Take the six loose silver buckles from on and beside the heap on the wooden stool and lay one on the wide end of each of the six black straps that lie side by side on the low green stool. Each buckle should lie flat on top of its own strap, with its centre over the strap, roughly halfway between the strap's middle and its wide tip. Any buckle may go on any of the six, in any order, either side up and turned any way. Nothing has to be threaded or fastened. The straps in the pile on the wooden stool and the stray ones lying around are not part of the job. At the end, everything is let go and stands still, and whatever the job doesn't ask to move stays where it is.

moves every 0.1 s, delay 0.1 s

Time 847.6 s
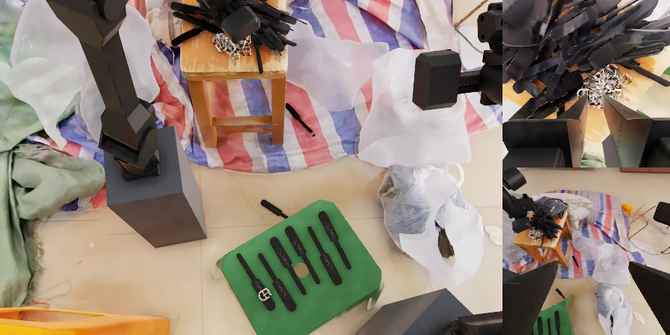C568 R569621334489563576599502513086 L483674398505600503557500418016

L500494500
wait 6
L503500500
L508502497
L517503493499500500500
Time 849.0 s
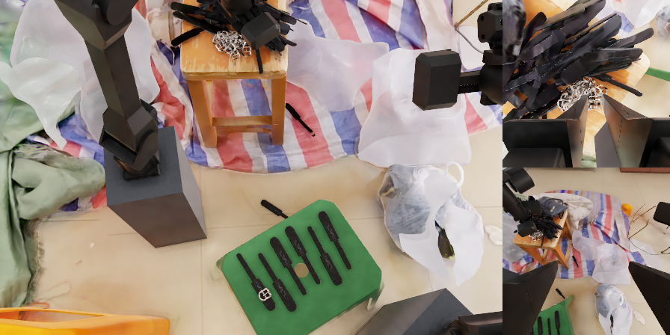C568 R569621334489563576599502513086 L494674392505600502556499417016

L545512463
L547513456497500500500
L546514449497501501500
L544515442
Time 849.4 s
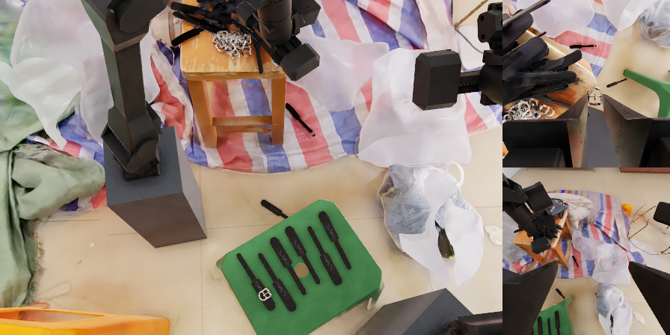C568 R569621334489563576599502513086 L512678377504600499556497417016

L541515435498501501500
L535516428
L528517424498500501500
L521517420
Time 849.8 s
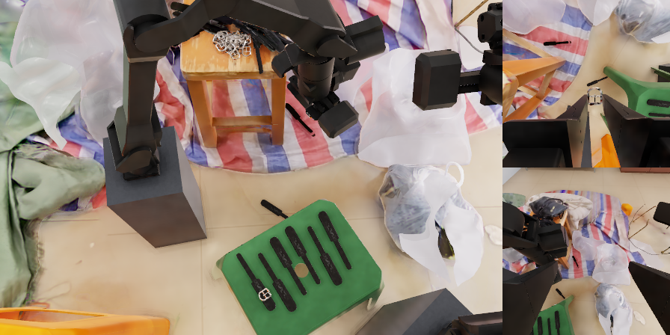C568 R569621334489563576599502513086 L527685350502600498555497416016

L513517419499501502500
L505517418
L497517420
L490516423499500501500
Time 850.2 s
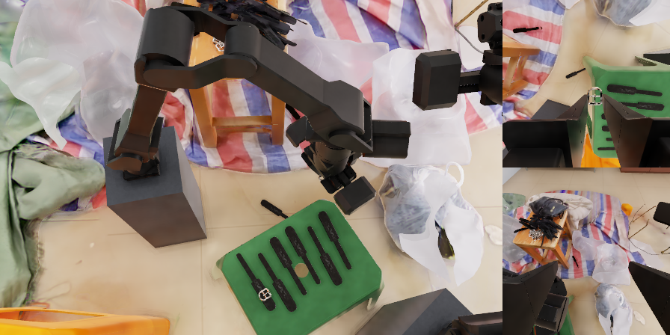C568 R569621334489563576599502513086 L531691318500600498554498416016

L484516428
L479515434500501501500
L476514440
L474512447
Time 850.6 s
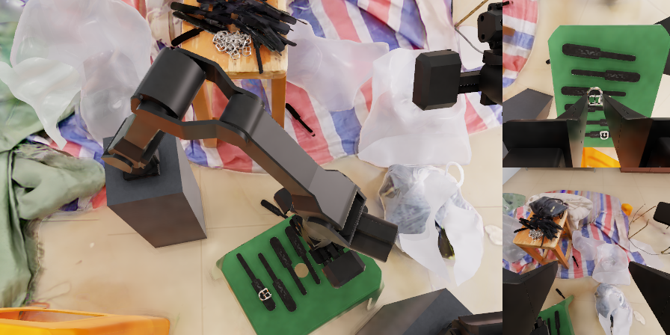C568 R569621334489563576599502513086 L524697290499600499553499415016

L474511455
L477510464
L480508473
L485506481
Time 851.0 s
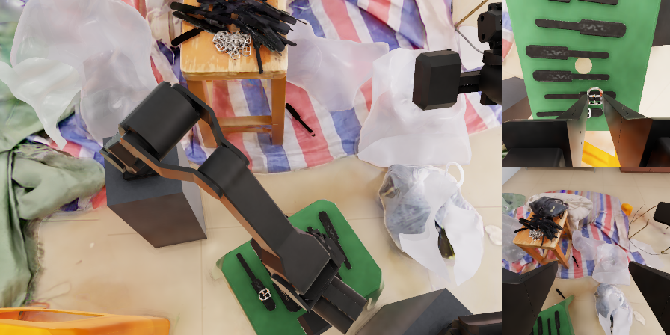C568 R569621334489563576599502513086 L514701273500600499553500415016

L491503489
L497502496
hold
hold
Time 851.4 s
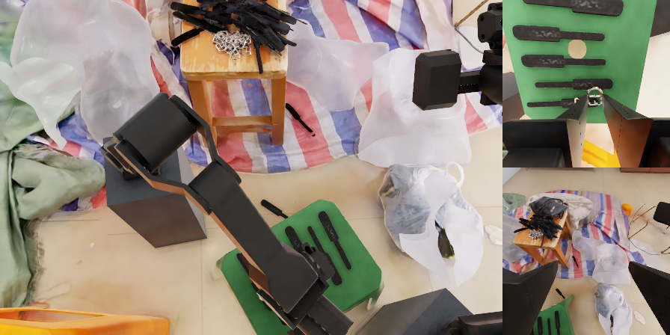C568 R569621334489563576599502513086 L511703269500600500553500415017

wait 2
L500506500500501501500
L501511500
L502514500499501502500
L502514500498501502500
L501511499
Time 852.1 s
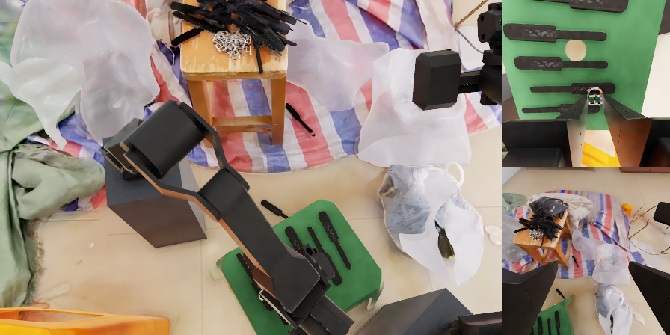C568 R569621334489563576599502513086 L512707270498600499552500415017

L500508499
L500508500
L500506500
L499504500
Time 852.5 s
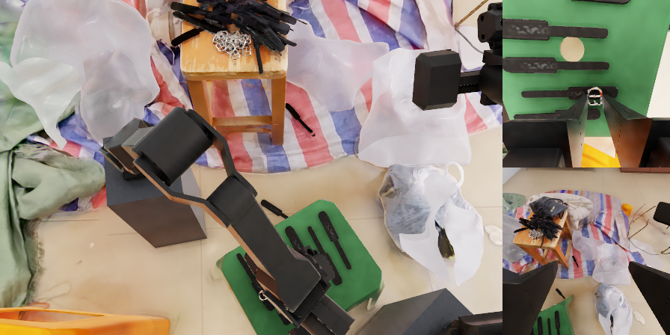C568 R569621334489563576599502513086 L512710269498600498552499414017

L499502500500500501514
L500501500500500501511
hold
hold
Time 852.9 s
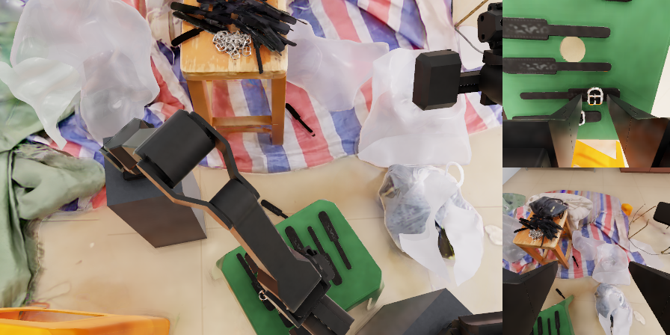C568 R569621334489563576599502513086 L512711270497600498552500415028

hold
hold
hold
hold
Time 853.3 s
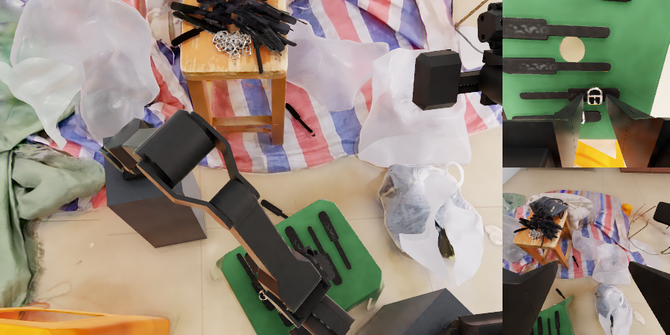C568 R569621334489563576599502513086 L512711269497600498552500415027

L500496500
L500491500
L500488500
L500486499
L500485500
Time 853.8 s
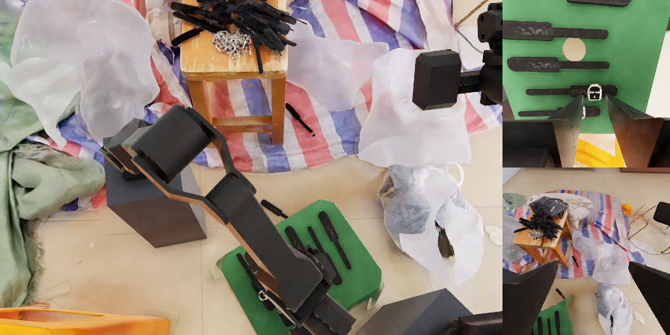C568 R569621334489563576599502513086 L512708270497600498552500415027

L500484500
L500488500
L500494500
hold
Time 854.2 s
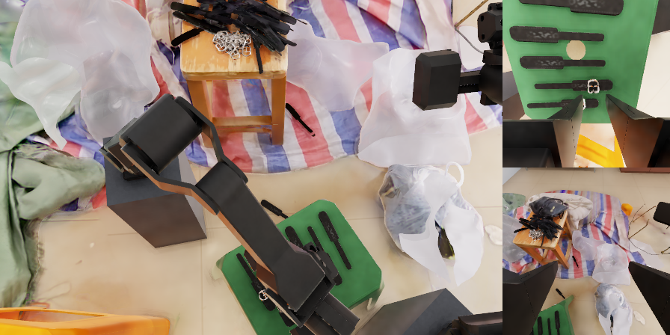C568 R569621334489563576599502513086 L512703269497600498552500414027

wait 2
L502499503500499499500
L508497511500496499500
L516493523501492499500
L523489537502487498500
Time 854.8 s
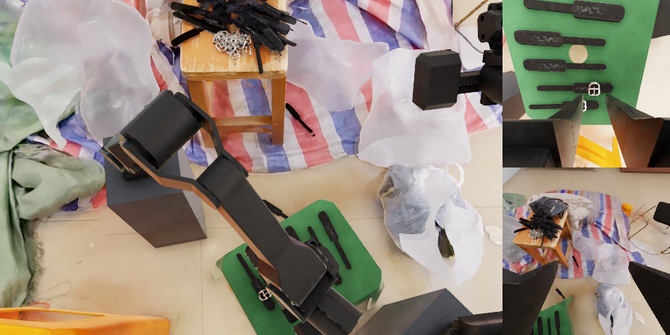C568 R569621334489563576599502513086 L514702272498600498555500416027

L526487549502483497500
L526485560502480497500
L524483571503478497500
L519481580504475497500
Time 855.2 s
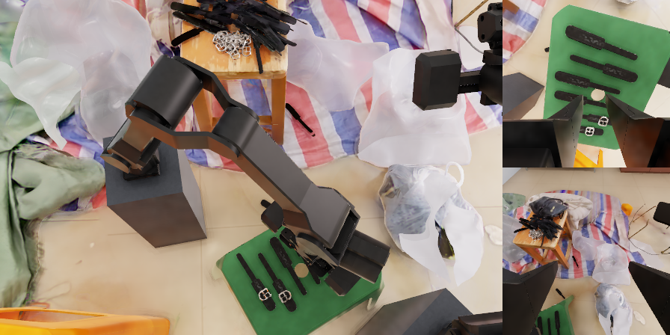C568 R569621334489563576599502513086 L523697288501600500570499429027

L511480587504473498500
L502479591505472498500
L492479593505471498500
L481479591505471498500
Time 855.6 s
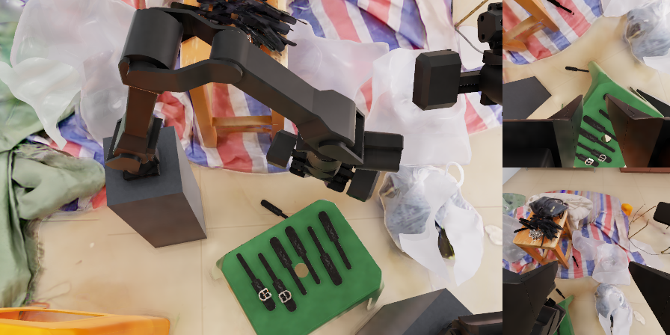C568 R569621334489563576599502513086 L530689321503600506591499459027

L471480587505471499500
L463481580506472500500
L456482572505472500500
L452483563505474500500
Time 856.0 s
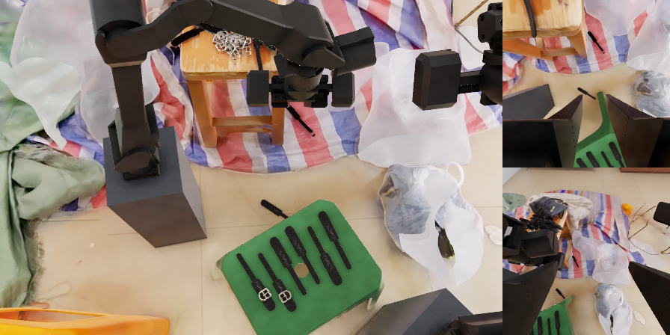C568 R569621334489563577599502513086 L519680360501599516600499503027

L450485552504476501500
L452488541504479501500
L456489532503481501500
L463491524503485501500
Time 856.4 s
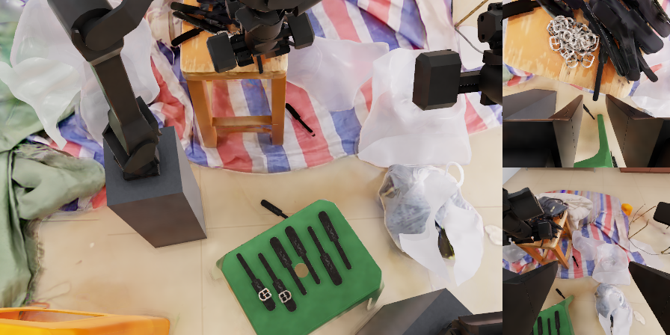C568 R569621334489563577599502513086 L501674380494598521594498534027

L473494516502489501500
L484497509501494501500
L493499503
hold
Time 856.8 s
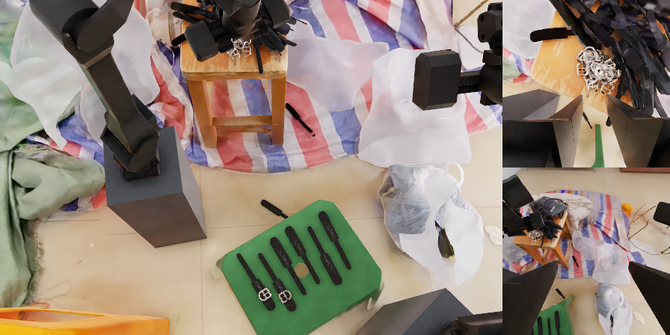C568 R569621334489563577599502513086 L492672386490597522588498547027

hold
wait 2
L498503502494500496500
L498506504489501493500
L498506505486501491500
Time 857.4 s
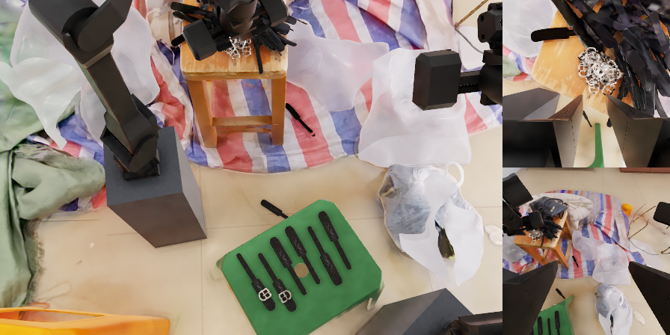C568 R569621334489563577599502513086 L491672387493598518588498547027

L498506504486501491500
L497506504486501492500
L498506504486501492500
L498506505486501491500
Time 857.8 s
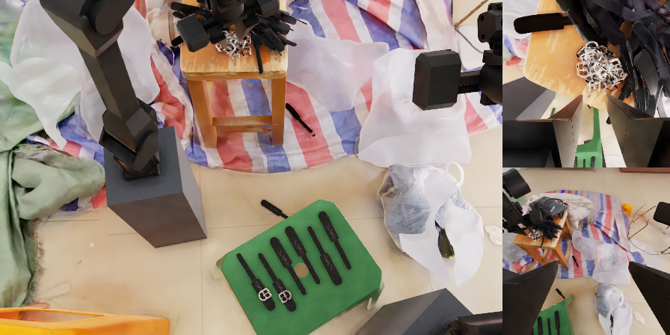C568 R569621334489563577599502513086 L490674388505600498588497547027

L498506505486500491500
L500509502492500495500
L502513499497500498500
L502516498
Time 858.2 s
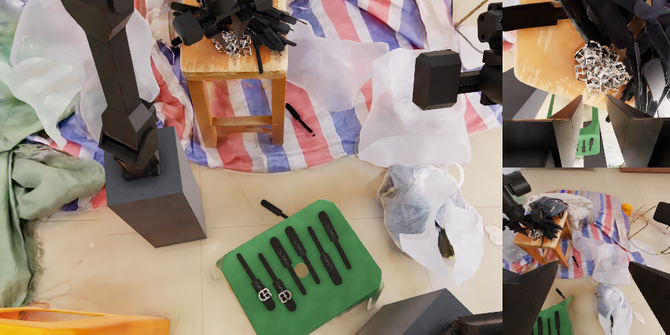C568 R569621334489563577599502513086 L489677390515597483588495548027

L501513499
L501510499
L501510499
L501508499
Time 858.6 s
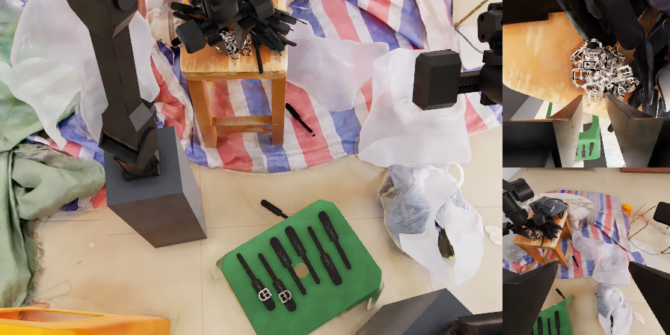C568 R569621334489563577599502513086 L490682389515597483588495548027

L501505499
L500503499500500500495
L500502499500500501495
L499503499499500501495
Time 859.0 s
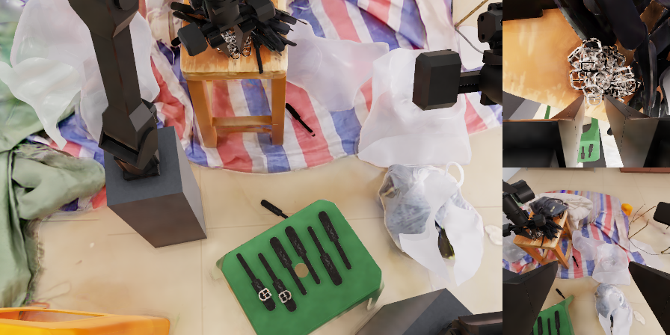C568 R569621334489563577599502513086 L491683389516597484588494548022

L499502499499500501495
L499502499499500500495
L499502499500500500495
L499502499500500501495
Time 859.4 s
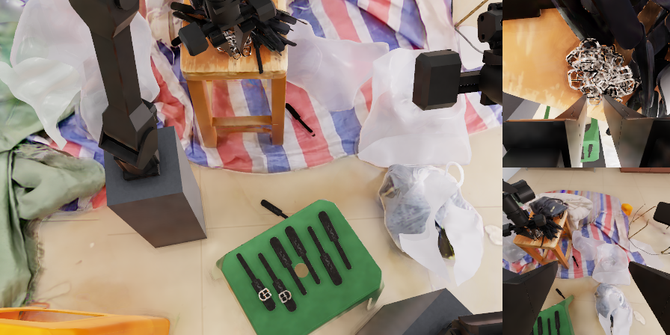C568 R569621334489563577599502513086 L491683389516597484588494548017

L499502498499500501495
L499500497499500501508
L499497497
L499493496
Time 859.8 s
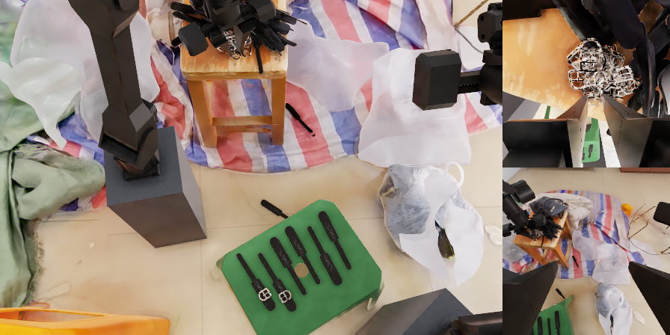C568 R569621334489563577599502513086 L491683389515598484588494547016

L499489496
L499486499
L498485501
L498484502
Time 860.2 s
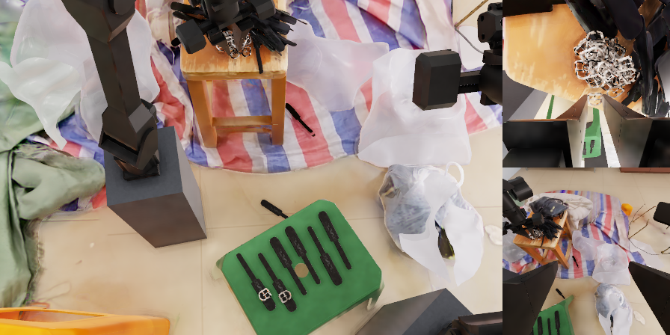C568 R569621334489563577599502513086 L490679387514597483588496547016

L498485502
L499485503
L499486502
L499492501
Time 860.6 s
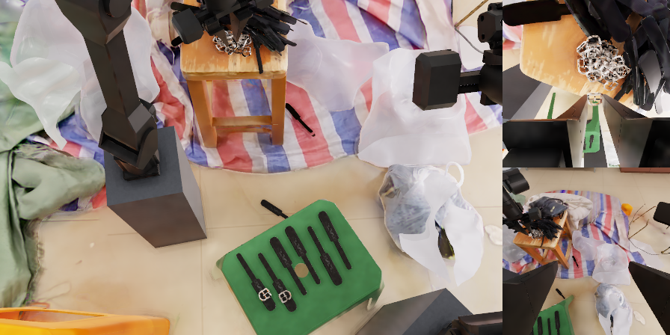C568 R569621334489563577599502513086 L489673388514597483588496548016

L499498501
hold
hold
hold
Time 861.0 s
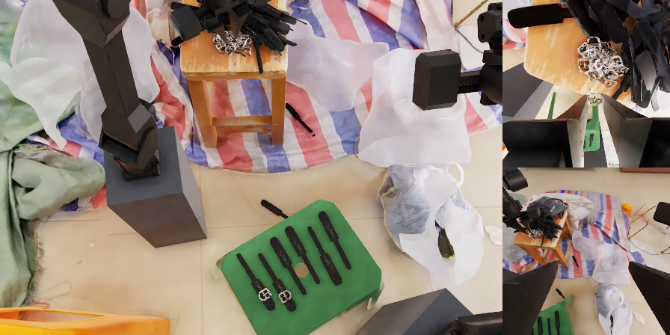C568 R569621334489563577599502513086 L489671389514597483588496548016

hold
L503501499500501500500
L509503495500504500500
L518506488500509500500
L526509482500513500500
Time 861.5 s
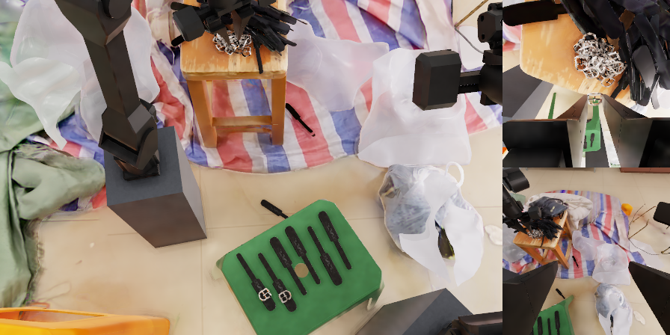C568 R569621334489563577599502513086 L491672387514597482589495545016

L533512475499517501500
L537515468499520501500
L541516459500523501500
L541518451500525501500
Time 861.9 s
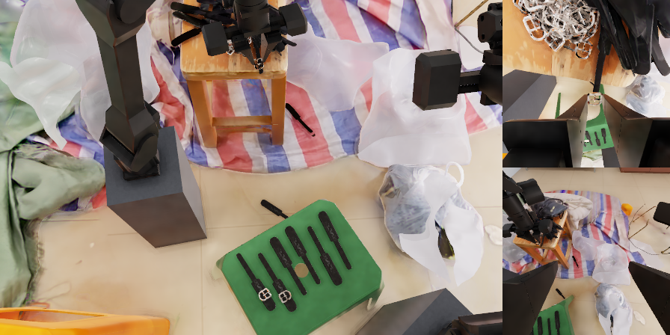C568 R569621334489563577599502513086 L504676376508597479598496521016

L539520444500527501500
L534521437499528501500
L529521431499529501500
L522521427500529501500
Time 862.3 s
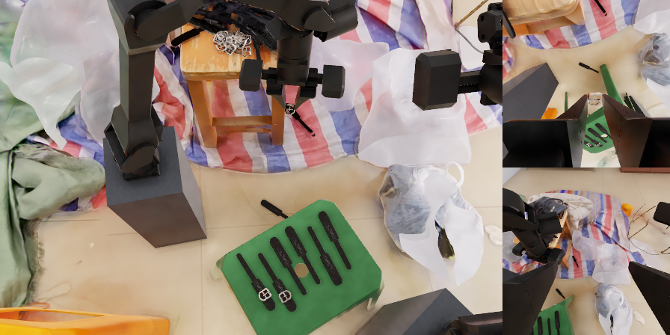C568 R569621334489563577599502513086 L518684353499597478598497483016

L515522426501529501500
L506521426500529501500
L499520428500528501500
L492519432500526501500
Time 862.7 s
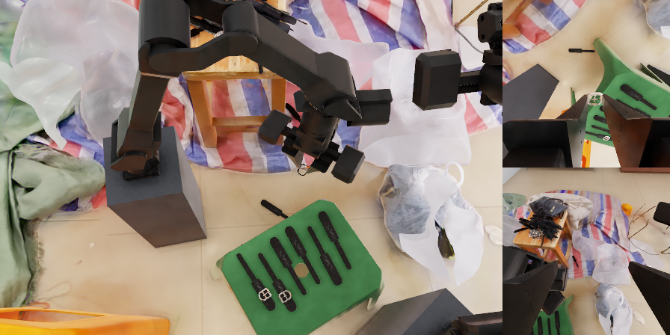C568 R569621334489563577599502513086 L523693324489598481583498445016

L487518438501524501500
L484516446501522501500
L484513456500519501500
L485511465500515501500
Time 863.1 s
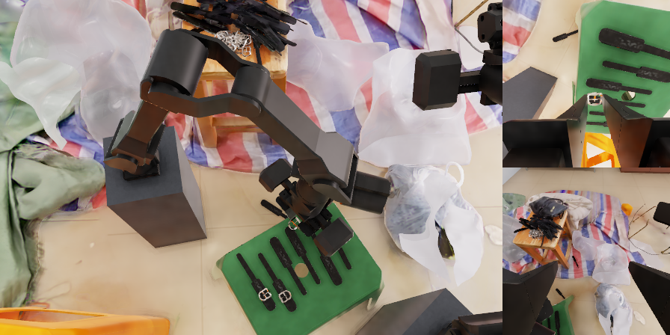C568 R569621334489563577599502513086 L517699301483597486561499421016

L487508475500511501500
L491505486500506500500
L496502495
L498501500
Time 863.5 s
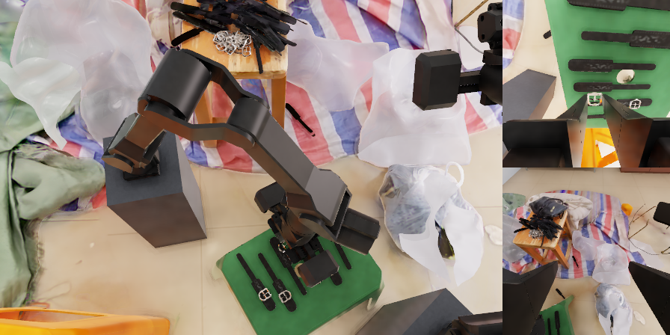C568 R569621334489563577599502513086 L513702292481597488550500413016

hold
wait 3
L499507500499500503500
L498513499498501505500
L499514499497501505500
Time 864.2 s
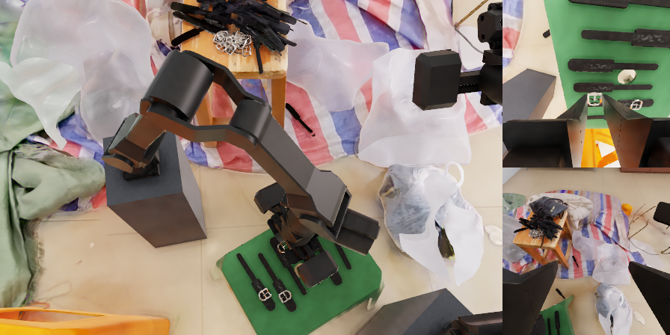C568 R569621334489563577599502513086 L512703292479597488550500413016

L499513498497502504500
L499509499498501503500
L498508499
L499508499
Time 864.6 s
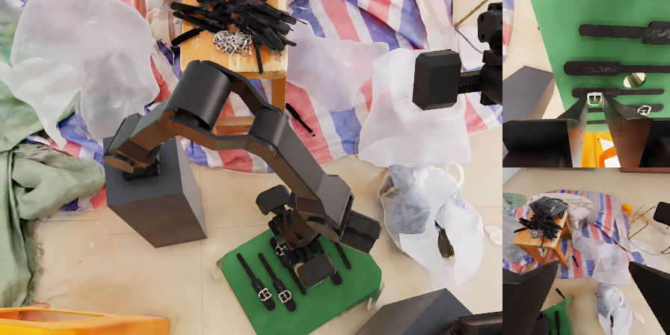C568 R569621334489563577599502513086 L512708292473595485549500413016

L499506499
L499504500
L499502500500500500514
L499501500500500500511
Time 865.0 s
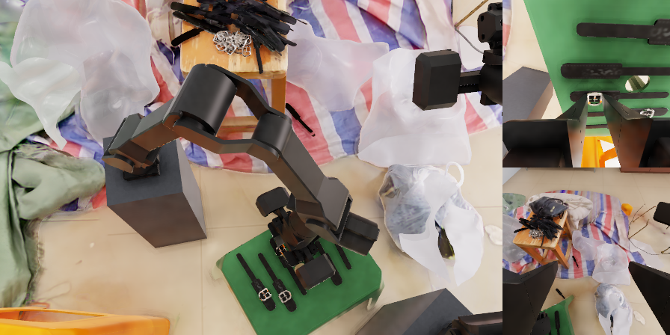C568 R569621334489563577599502513086 L512710292473595485548500412016

hold
hold
hold
hold
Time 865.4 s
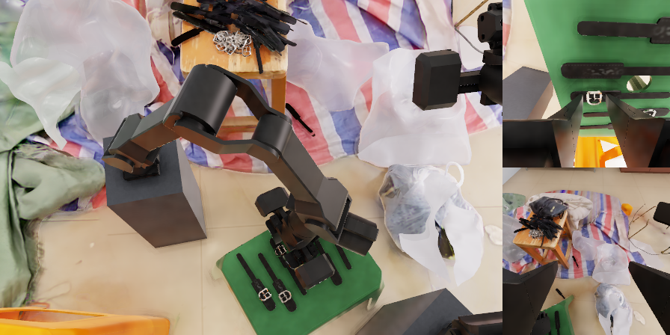C568 R569621334489563577599502513086 L511710292473595485548500412027

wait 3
L501496501
L502492501
L504488501
L503486502
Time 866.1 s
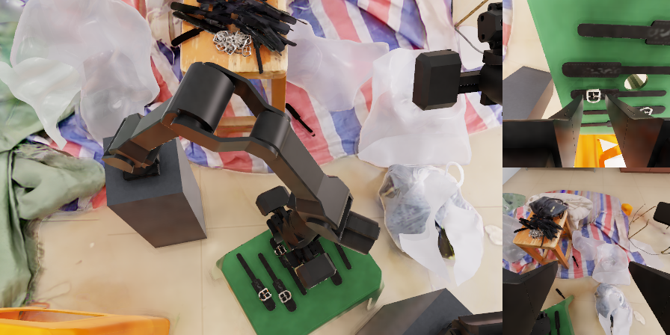C568 R569621334489563577599502513086 L512709292474595485549500413027

L504485501
L503485501
L504488501
L502494501
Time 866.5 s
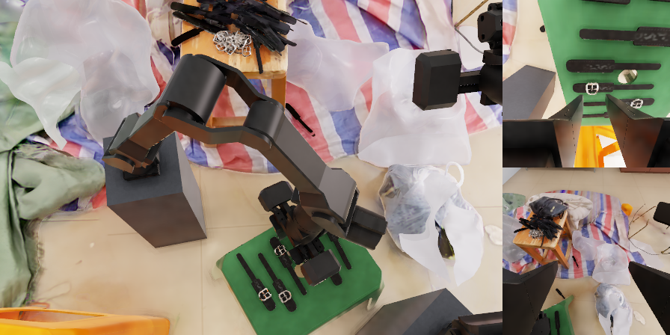C568 R569621334489563577599502513086 L513703293473595485549500413027

L501498500
hold
hold
L502499503
L507497510500500499500
